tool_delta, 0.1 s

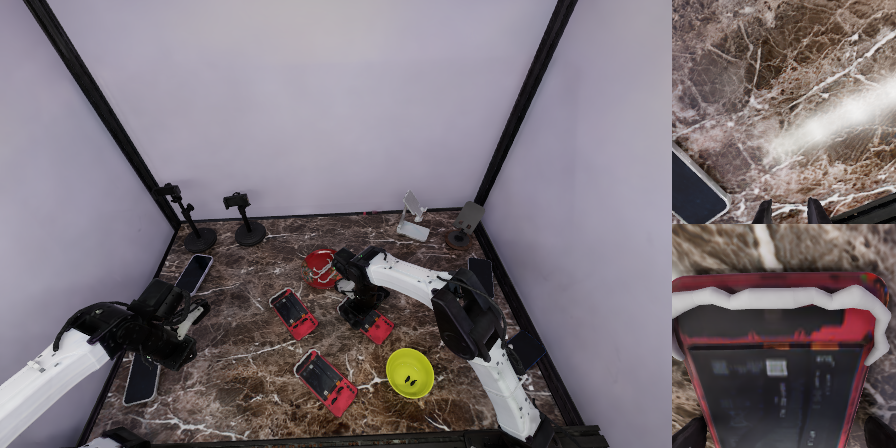R 57 812 395, 2 100 -3, 68 1 73, 94. L -366 695 246, 7 99 15, 92 0 -40, 24. Camera 826, -2 73 68, 100 3 0

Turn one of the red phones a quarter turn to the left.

R500500500500500500501 L500500500500500500501
